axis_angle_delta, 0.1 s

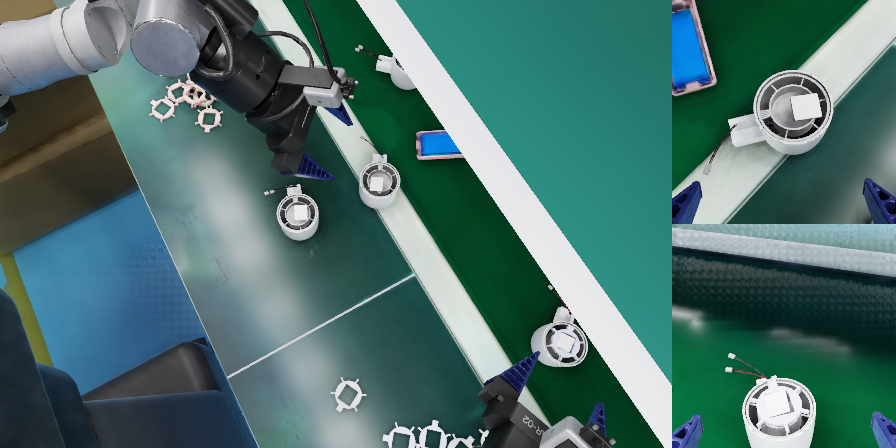R 508 -190 118, 89 33 -30, 35 -94 0, 89. L 420 224 104, 50 -50 -71, -72 -69 -1, 88. Camera 265 -53 745, 15 27 -95, 88 -48 0

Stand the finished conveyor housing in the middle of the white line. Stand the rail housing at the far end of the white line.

right position: -0.2 0.3 -0.7; rotation: 0.07 -0.04 1.00 0.9; gripper: 8.8
left position: 0.5 -0.8 -0.8; rotation: 0.18 0.42 -0.89 2.1; gripper: 8.8
